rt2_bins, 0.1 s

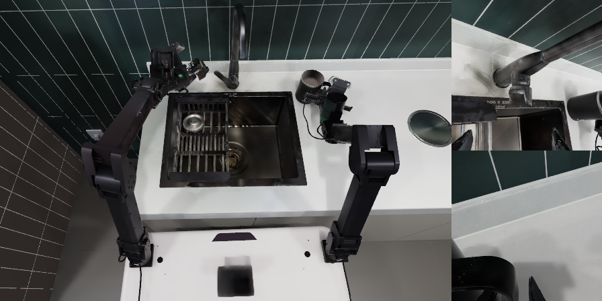R 563 -359 62, 93 -24 -27, -29 -94 -16, 22. L 535 115 192, 68 -54 -49, -10 -73 67, 59. Camera -112 43 869, 47 -1 -89, -2 -100 0

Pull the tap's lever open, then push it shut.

0 127 128 129 128 128 128 188 128 128 128 128 128 128 82
